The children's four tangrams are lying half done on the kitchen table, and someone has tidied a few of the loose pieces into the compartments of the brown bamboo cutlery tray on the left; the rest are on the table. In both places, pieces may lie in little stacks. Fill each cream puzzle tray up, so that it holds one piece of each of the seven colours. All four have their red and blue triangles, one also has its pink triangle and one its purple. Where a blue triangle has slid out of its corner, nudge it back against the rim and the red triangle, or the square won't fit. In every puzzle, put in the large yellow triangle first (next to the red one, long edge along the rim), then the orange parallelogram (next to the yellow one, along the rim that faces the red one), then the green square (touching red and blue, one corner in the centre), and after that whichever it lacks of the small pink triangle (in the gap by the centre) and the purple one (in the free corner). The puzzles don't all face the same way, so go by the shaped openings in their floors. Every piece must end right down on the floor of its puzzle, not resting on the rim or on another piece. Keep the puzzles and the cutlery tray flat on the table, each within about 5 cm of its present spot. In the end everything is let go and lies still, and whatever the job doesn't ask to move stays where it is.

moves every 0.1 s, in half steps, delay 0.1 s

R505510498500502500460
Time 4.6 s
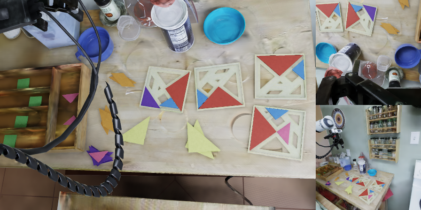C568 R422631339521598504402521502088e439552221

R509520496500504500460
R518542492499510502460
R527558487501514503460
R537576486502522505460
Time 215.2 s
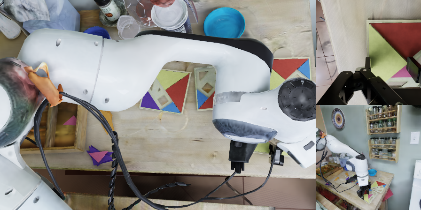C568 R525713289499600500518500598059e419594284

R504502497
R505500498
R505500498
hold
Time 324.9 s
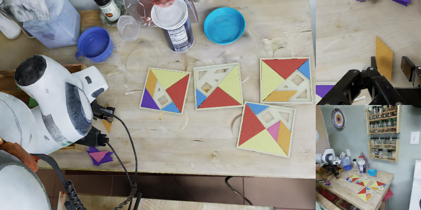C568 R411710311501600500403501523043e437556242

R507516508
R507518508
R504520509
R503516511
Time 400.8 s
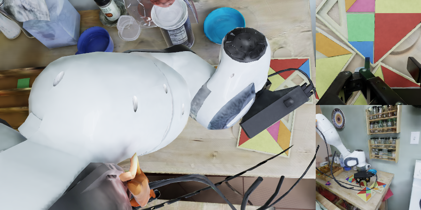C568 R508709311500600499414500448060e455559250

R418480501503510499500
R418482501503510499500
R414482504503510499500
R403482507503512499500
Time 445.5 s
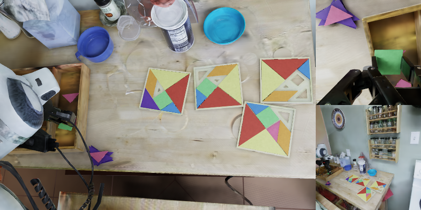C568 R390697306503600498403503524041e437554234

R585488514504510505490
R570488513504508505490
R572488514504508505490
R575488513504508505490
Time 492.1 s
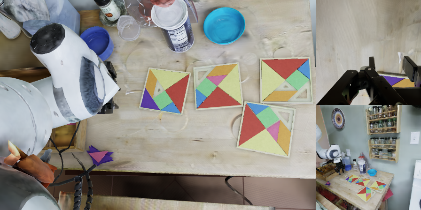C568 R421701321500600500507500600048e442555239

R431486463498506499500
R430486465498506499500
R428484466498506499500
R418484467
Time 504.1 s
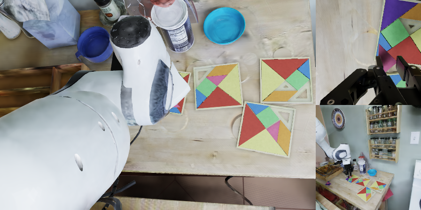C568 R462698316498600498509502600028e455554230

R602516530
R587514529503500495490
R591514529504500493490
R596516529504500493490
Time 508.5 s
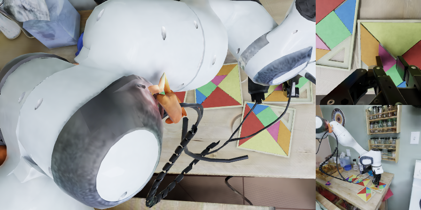C568 R536710326500600499508501600028e459574272

hold
hold
hold
hold
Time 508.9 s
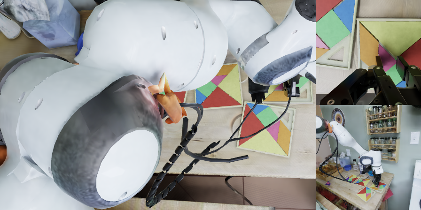C568 R536710326500600499508501600028e459574272

R497504496
R497510496
R497510496
R500512496
R500514496
R500512496
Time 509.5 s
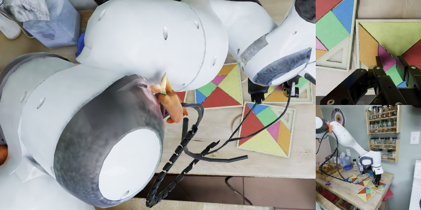C568 R536711326500600500508500600028e459574272

R500508496
R500506496
R500504496
R500504496
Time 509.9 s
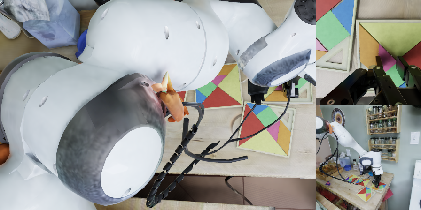C568 R536712326500600500508500600028e459574273

R500504496
R500504496
hold
hold
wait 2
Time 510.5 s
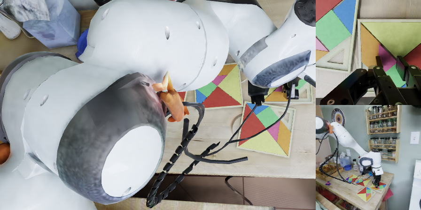C568 R536712325500600500508500600028e459575273

hold
R499500502502502501490
R501500503
hold
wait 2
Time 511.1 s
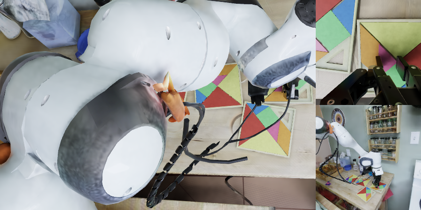C568 R536712325500600500508500600028e459575273

hold
hold
hold
R501498503
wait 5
R500500500500502500514
R499500497500502500506
R499500497500502500505
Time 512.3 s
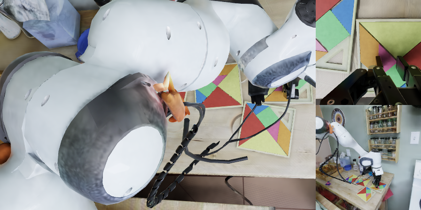C568 R536712326500600500509500600032e460575273

hold
R498500499
R499500502
R500500504
R499500506
R500500509
R500500509
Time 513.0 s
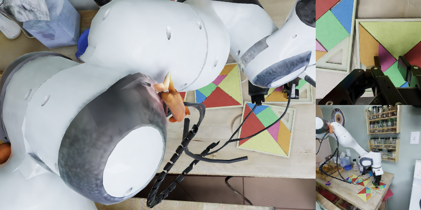C568 R536712326500600501509499600034e460575273

R501500507
R500502504
R500502504
hold
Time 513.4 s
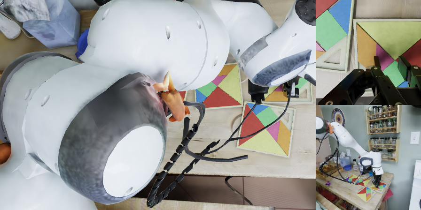C568 R536712327500600501508499600034e460575273

hold
hold
hold
hold
hold
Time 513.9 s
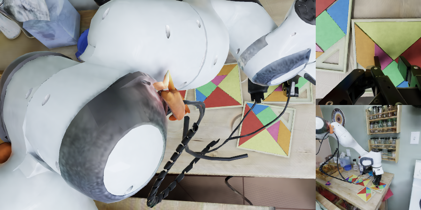C568 R537712327500600501509499600034e460575273

hold
hold
hold
hold
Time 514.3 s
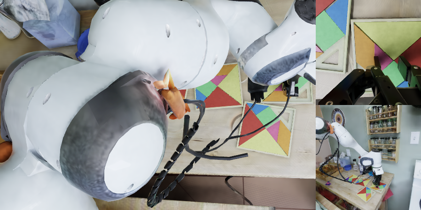C568 R537712327500600501510499600034e460575273

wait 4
R501502498
hold
R501504498
R501504498
R501504498
R501504498
R501504498
R501504498
R501504498
R501504498
R501504498
R501504498
R501504498
R501504498
R501504498
R501504498
R501504498
R501498498
R499494497
R499488497
R499484497
R500484496
R500484491
R499484488
R501484485
R499484486
R499484486
R498484487
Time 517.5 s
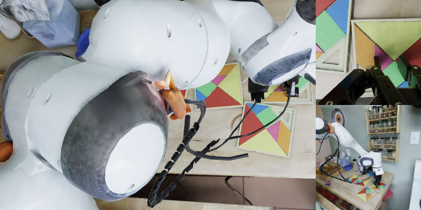C568 R537712327500600500510500600034e460575273

R498484487
R498484487
R495484488
R493484492
R491486500
R491488504
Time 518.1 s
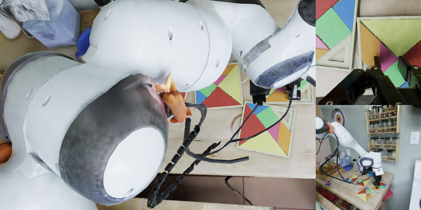C568 R537712325500600500510500599034e460574273

R494492506
R498496504
hold
hold
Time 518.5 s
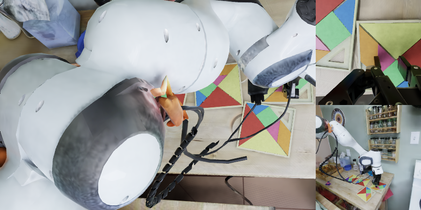C568 R536710325500600501509499600034e459573271

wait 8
R503508499
R506514497
R506516497
R505518498
R506514501
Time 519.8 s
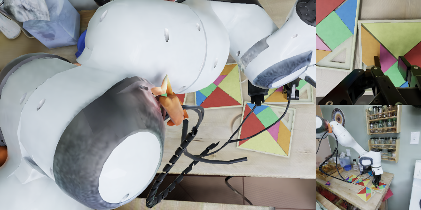C568 R536711325500600500509500600034e459573272

R504510505
R506506506
R505504507
R505504507
R505504507
R505504507
R504504509
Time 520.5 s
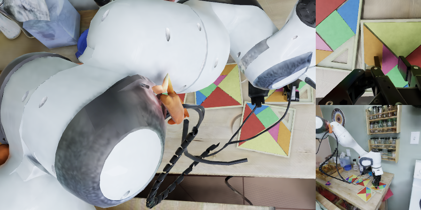C568 R536712324500600499509501600034e459574272

R503504511
R504504509
R503502506
hold
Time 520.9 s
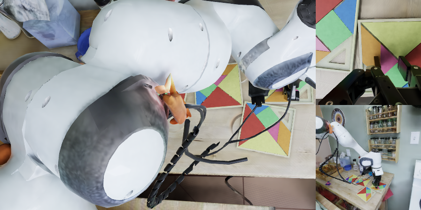C568 R537712325500600500510500600034e460574272

hold
hold
hold
hold
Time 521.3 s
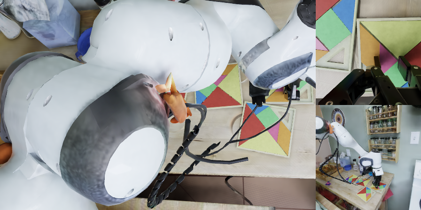C568 R537713325500600500509500600034e460575273

hold
R498502499
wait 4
R499500502
R500500504
R500500504
R501498507
R502498508
R504498509
R502500508
R502500505
hold
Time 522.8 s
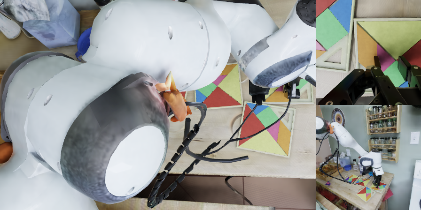C568 R537713326500600501509499600034e460575273

hold
hold
hold
hold
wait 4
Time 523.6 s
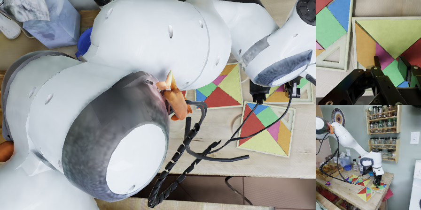C568 R538713327501600501509499600034e460575273

R498502499
R498504499
hold
hold
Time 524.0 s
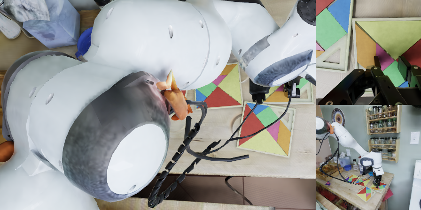C568 R537713326500600500509500600034e460575273

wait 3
R500492500
R500484500
R492474498498498499507
R483466493497498501507
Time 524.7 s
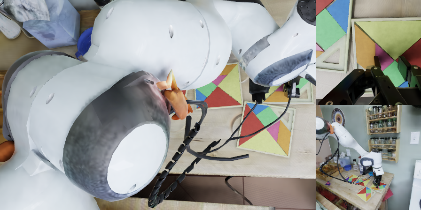C568 R537713327500600501510499600034e460575273

R458460484497496501505
R436456475498494499500
R413456464498490499500
R397460456498488499500
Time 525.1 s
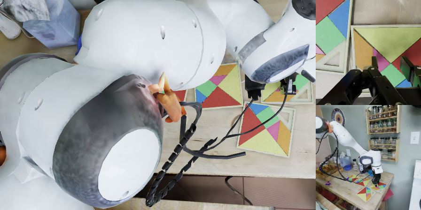C568 R533710327499600500508500600041e458573271

R403464457501488498500
R404470455502488496500
R402474454504488497500
R407476454504488497500
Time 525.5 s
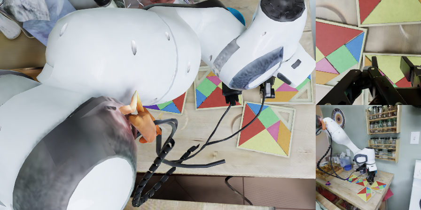C568 R520706324499600498503502600041e453566264

R404478455504488497500
R405482458505488498500
R420484464504490500500
R428488466504490500500
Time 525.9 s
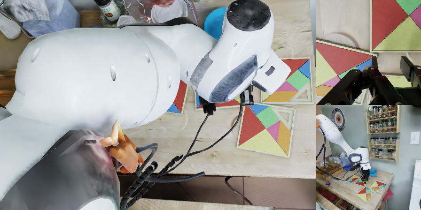C568 R508705320500600498498502600041e451561255

R437488469504492500500
R444490472505492498500
R456492476505494498500
R461492479507494499500
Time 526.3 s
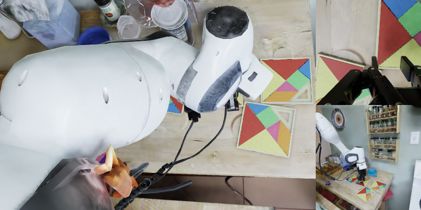C568 R500704318500600497495503600041e451558249

R465492481506496501500
R467494482504496500500
R468494483504496500500
R474494486505496498500
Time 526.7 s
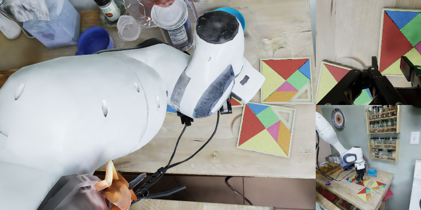C568 R496704316499600498494502600041e452557246

R474494486505496498500
R474494486505496498500
R474494486504496500500
R477496488504496500500
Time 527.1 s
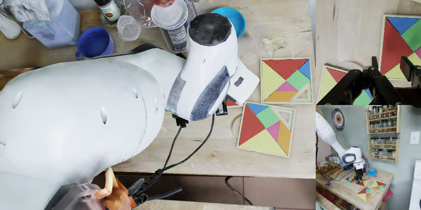C568 R493704316500600498494502600041e452557244

R483496489504496500500
R488496489504498500500
R490496490
R490496490505498498500
R490496490505496498500
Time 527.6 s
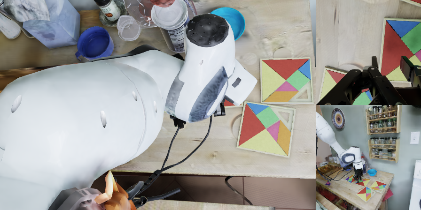C568 R492703315500600498494502600041e452556243

R487496491
R489496494
R495496497
hold
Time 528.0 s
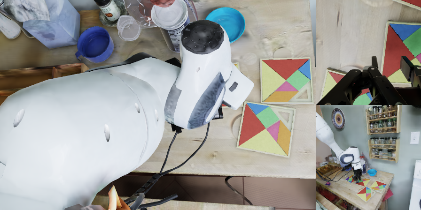C568 R491703314500600500492500600041e453556241

hold
R504502502
R504504502
R504504502
R504504502
R504504502
R504504502
R504504502
R504502502
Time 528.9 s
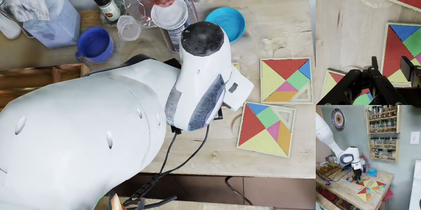C568 R491703314500600500492500600041e453555239

hold
R501500503
R500498504
R500498504e491502509
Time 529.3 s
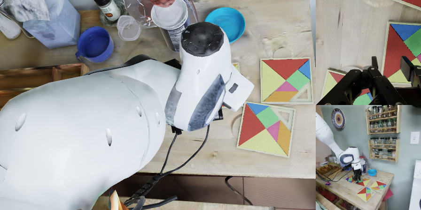C568 R491703314500600500492500600041e453555240

Re480502516
Re461504522
Re436506531
Re415512540
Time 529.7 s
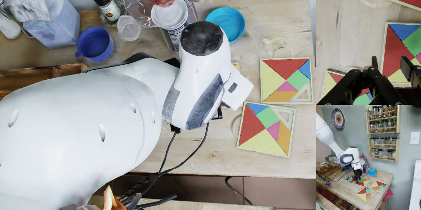C568 R490703314500600501494499600041e451556241

R505498498e401516544
R511496497496494498500e396522546
R513496498e397528544
R510494499e401532540
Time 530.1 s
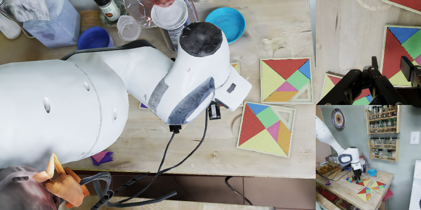C568 R490704314499600500493500600041e439558247

R504496500e417530532
hold
hold
R496502500
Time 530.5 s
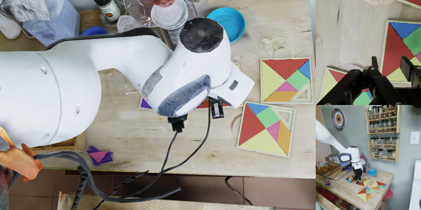C568 R492703314502600499491501600041e427562252

R493502501503502504500
R493500501504502505500
R495500502
R493502501
